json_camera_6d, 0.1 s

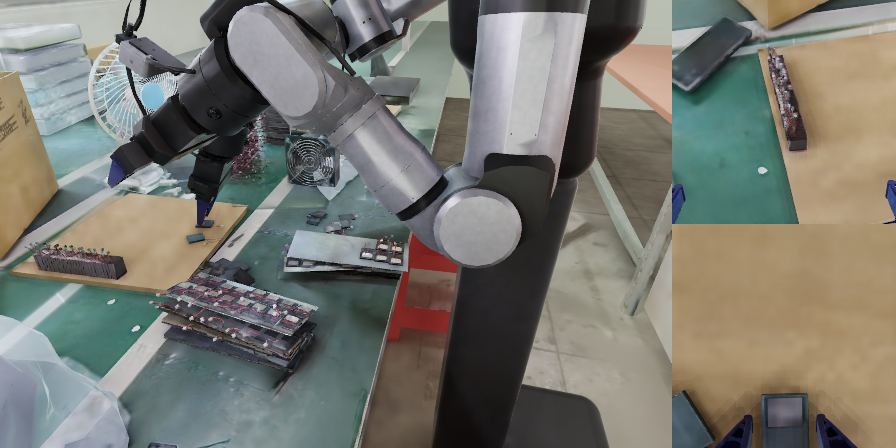R -263 -16 909, -40 77 50, 9 -51 86, 34. L -255 -77 611, -76 35 56, 39 -44 81, 103. Camera 461, 0 -87 -49
{"right": {"position": [-0.263, -0.016, 0.909], "rotation": [-0.910, -0.391, -0.136, 0.090, -0.507, 0.857], "gripper": 0.034}, "left": {"position": [-0.255, -0.077, 0.611], "rotation": [-0.525, -0.827, -0.200, 0.390, -0.443, 0.807], "gripper": 0.103}}

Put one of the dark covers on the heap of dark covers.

{"right": {"position": [-0.262, -0.034, 0.902], "rotation": [-0.910, -0.394, -0.132, 0.094, -0.505, 0.858], "gripper": 0.035}, "left": {"position": [-0.255, -0.077, 0.611], "rotation": [-0.525, -0.827, -0.200, 0.390, -0.443, 0.807], "gripper": 0.103}}
